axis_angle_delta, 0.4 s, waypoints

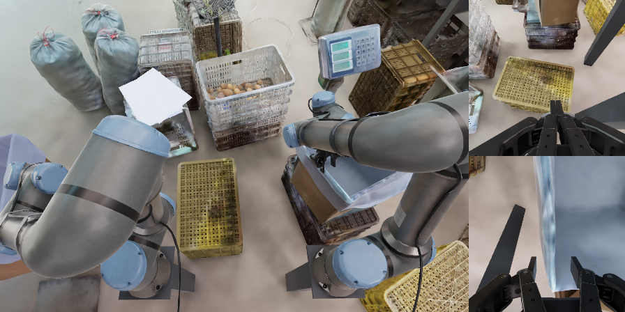R 386 -355 749, -40 -23 -89, 46 -89 3, 48. L 253 408 852, 15 -59 -79, -96 -28 3, 2. Camera -81 3 1733, 47 1 -88, -1 -100 -2

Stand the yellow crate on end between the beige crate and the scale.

right position: 0.1 0.8 1.2; rotation: 0.09 -0.72 -0.69 0.9; gripper: 4.8
left position: 0.7 0.0 -1.7; rotation: -0.39 0.63 -0.67 1.3; gripper: 0.1
